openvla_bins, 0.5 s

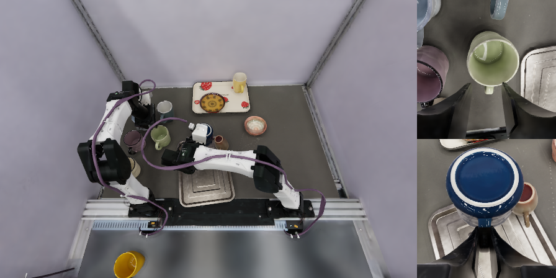R -36 22 784, 23 -58 78, 96 25 -11, 13. L -274 -65 847, 14 14 98, 99 -7 -14, 40. Camera 852, -4 -48 -88

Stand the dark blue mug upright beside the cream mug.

147 121 109 137 64 149 0 172 126 111 129 192 92 120
